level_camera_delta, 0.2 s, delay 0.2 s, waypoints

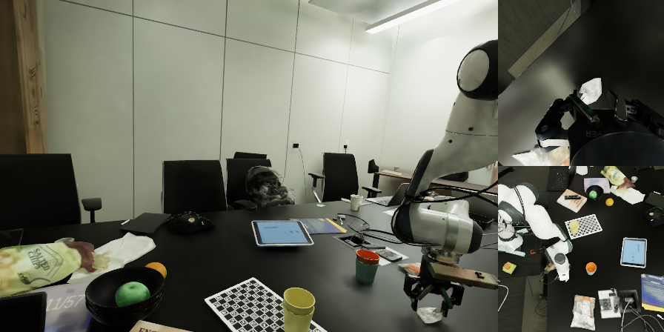R 567 490 658, 0 100 -1, -97 0 23, 75. Camera 511, 1 13 99, 100 -6 0

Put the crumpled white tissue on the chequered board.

R500512502500500500501
